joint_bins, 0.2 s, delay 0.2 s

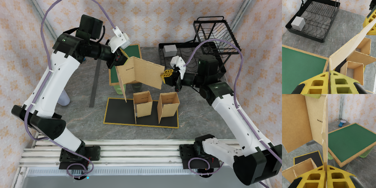R joints 13 61 55 -21 -48 -20, 267 -107 308, 39 87 -29, 91 -41 -2, 2. L joints -24 94 112 -65 32 27, 317 48 367, 29 -73 -62, -92 -39 3, 2. Camera -131 -2 854, 49 -1 -87, -2 -100 0

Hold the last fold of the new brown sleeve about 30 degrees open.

152 122 124 131 177 144 0 124 134 135 130 118 119 0
